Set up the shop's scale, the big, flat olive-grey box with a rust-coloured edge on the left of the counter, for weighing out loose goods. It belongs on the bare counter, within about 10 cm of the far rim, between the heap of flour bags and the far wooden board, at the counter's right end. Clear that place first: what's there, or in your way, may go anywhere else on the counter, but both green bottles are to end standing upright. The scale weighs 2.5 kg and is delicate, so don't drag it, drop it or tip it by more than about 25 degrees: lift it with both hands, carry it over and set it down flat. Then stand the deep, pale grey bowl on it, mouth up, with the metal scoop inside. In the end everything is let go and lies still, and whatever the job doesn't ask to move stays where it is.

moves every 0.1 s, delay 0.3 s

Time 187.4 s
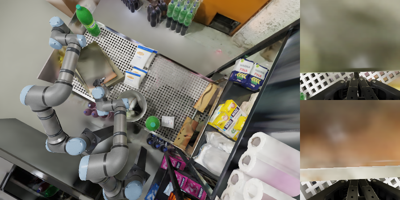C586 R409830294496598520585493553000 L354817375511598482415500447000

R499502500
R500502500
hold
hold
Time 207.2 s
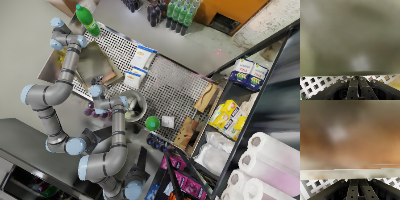C586 R406827295496598518584493554000 L352821377510598483415500447000

R500497501 L500494501
R500498501 L500496501
L500496501
L500497501
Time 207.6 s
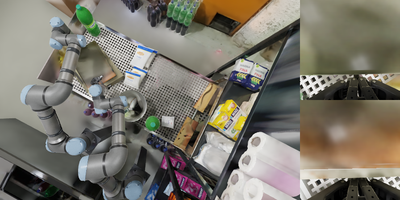C586 R406826295497598517584493554000 L352819376510598483415499447000

L500498500
hold
hold
hold
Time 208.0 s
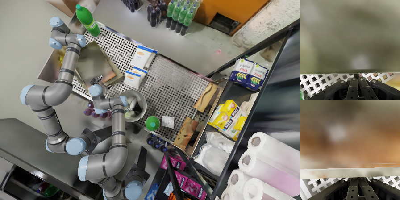C586 R406826295496598517584493554000 L352819377510598483415499447000

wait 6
R500500500 L500500501
R501500499 L499500502
R501500498 L499500503
R502500498 L498500504
R502501496 L498502504
R502502496 L498502503
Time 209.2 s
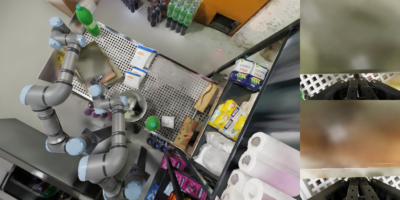C586 R406825295496598518584493554000 L352818377510598483415500447000

R502503496 L498502502
R501503497 L498502501
R501503498 L498502500
R501503498 L498501500
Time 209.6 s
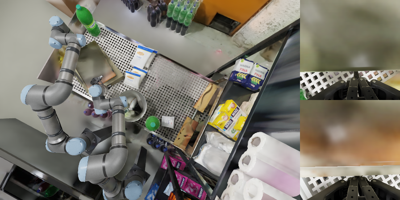C586 R407825295496598518584493554000 L352818378510598483415500447000

R501503498
R501503498
R501502498
R500502499
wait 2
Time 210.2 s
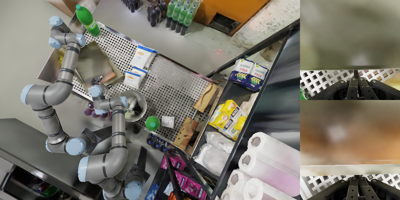C586 R407825295496598518584493554000 L351818378510598483415500447000

hold
R500496500 L501500499500501500500
R500491500 L501501499499502499500
R500487500 L502501499499503499500
R500484501 L502502499499504499500
R499482502 L502502499499504499500
R500483502 L502502499499504499500
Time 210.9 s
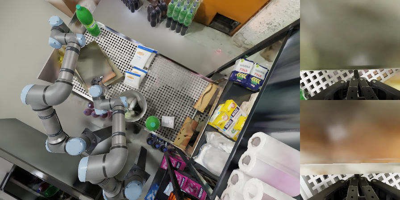C586 R407825294497598517584494554000 L351818378510598483415500448000

R500484502 L502502499500503499500
R500487501 L502502499
R499488502499501499500 L502501500
R499489503 L502501500
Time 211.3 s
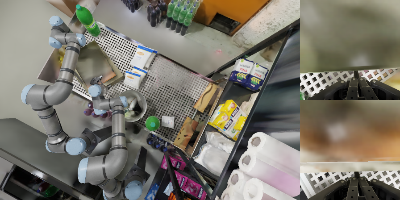C586 R407822294497598517584494554000 L351819377510598482413500450000

R499489504498502498500
R499490504498503498500
R499492504497503498500
R499494503497503498500
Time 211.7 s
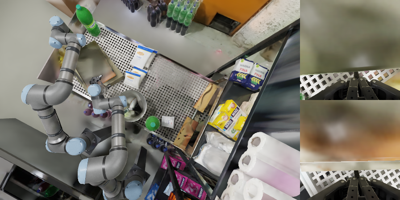C586 R407820294497599516584494553000 L352819377510598482412500452000

R499494503497502498500
R499495502498502499500
R499495502498502499500
R499496502
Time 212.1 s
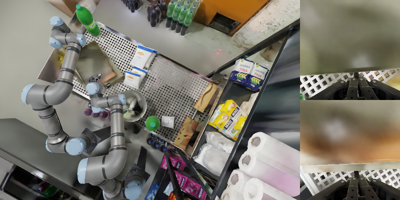C586 R407817295499599514585494552000 L352819377511598482412500452000

R499496502498502499500
R499496502
R499496502498502498500
R500496503
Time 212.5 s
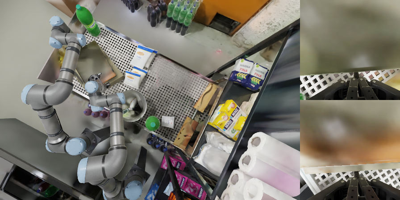C586 R407816296500599512586494551000 L352819377511598482412500452000

R500496503
R500496503498502499500
R499496502
R499496502
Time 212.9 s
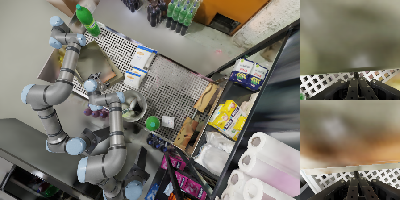C586 R406816296501599511587494549000 L352819377511598482412500452000

R499497501
R499498501
hold
hold
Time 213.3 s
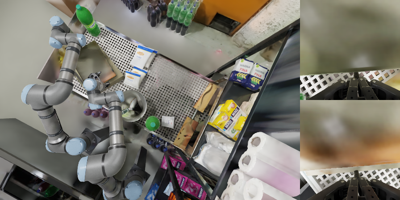C586 R406815296502600509587494549000 L352819377511598482412500452000

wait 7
R501500500500499499500
L500500500500499500500
hold
hold
hold
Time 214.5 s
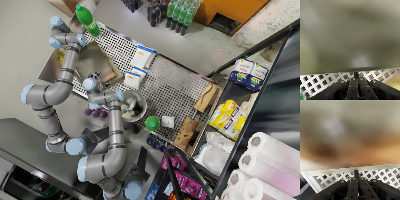C586 R406814297502600509587494548000 L352819377511598482412500452000

hold
hold
hold
hold
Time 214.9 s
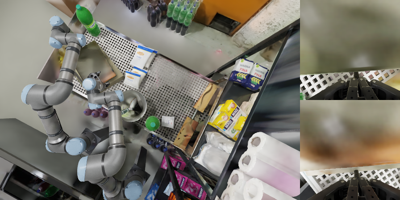C586 R406814297503600509587493549000 L352819377511598482413500451000

hold
hold
hold
R500500500500499500500 L500500500500499500500
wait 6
R500500501500499500500 L499500500500499500500
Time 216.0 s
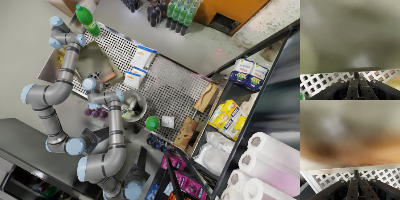C586 R406814297503600509586493550000 L352819377511598482413500450000

hold
hold
hold
hold
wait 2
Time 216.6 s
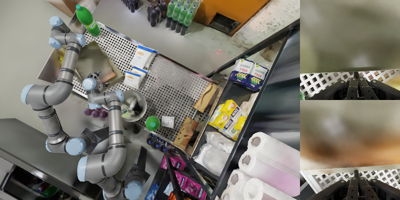C586 R406814297503600509586493551000 L352819377511598482414500449000

hold
hold
hold
hold
hold
hold
R500500499500499500500 L500500500500499500500
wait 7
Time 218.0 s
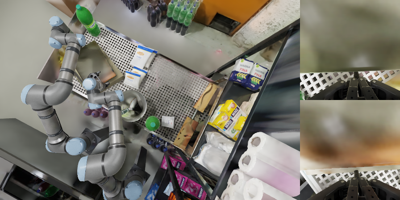C586 R406815297503600509586493551000 L352819377511598482414500449000

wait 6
R500500501500499500500 L500500500500499500500
hold
hold
hold
hold
hold
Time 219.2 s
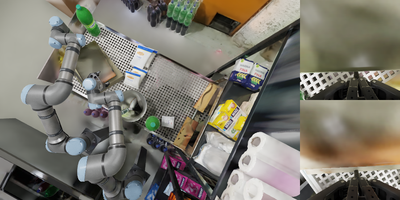C586 R406814297503600509585493552000 L352819377511598482415500448000

hold
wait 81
R500500500500500500514 L500500500500500500514
R500500500500500500509 L500500500500500500509
R500500500500500500509 L500500500500500500509
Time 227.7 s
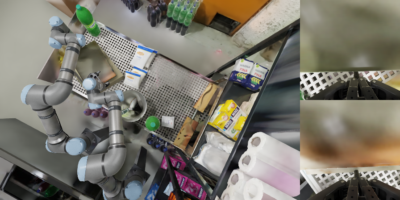C586 R406814297503600509585493552000 L352819377511598482415500448000

R500500500500500500509 L500500500500500500509
hold
hold
hold
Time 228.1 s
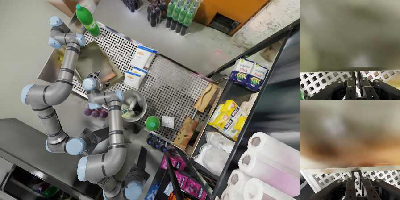C586 R406814297503600509585493552011 L352819377511598482415500448008

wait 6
R501500500 L501500500
R501500501500499500500 L502500500500499500500
R502501502500498500500 L503500500500498500500
R502501502 L503500500
R502501502500498500491 L503501499500498500490
R501501502500499500491 L502500499500499500490
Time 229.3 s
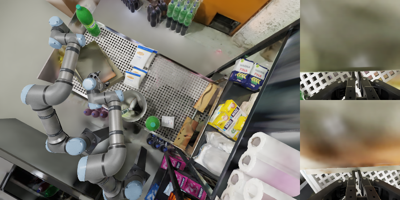C586 R406814297503600509585493552009 L352819377511598482415500447009

R501501501500499500491 L502500499500499500490
hold
hold
hold
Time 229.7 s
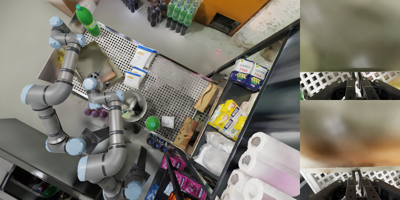C586 R407814297503600509584493554009 L352819377512598482416500446009

hold
hold
hold
hold
